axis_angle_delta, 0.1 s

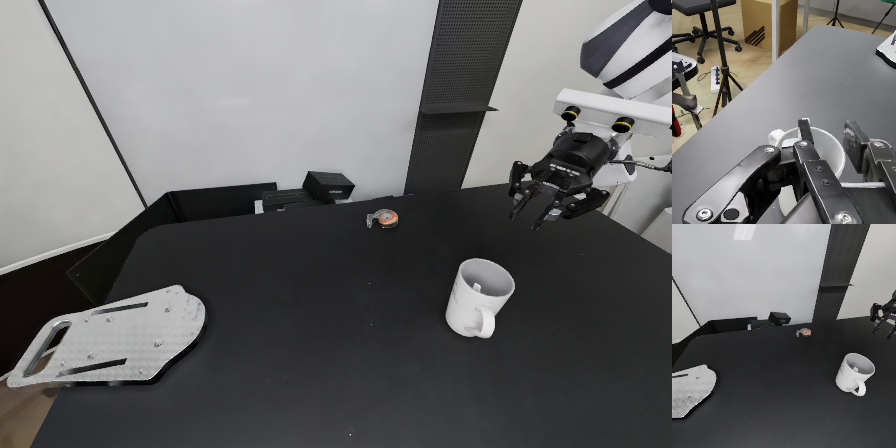R 524 89 224, -40 83 -38, 90 44 2, 30. Camera 270 463 475, 76 -20 -62, -25 -97 0

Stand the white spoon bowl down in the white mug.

position: 1.6 -3.0 3.2; rotation: 0.19 0.97 0.11 1.6; gripper: 2.9
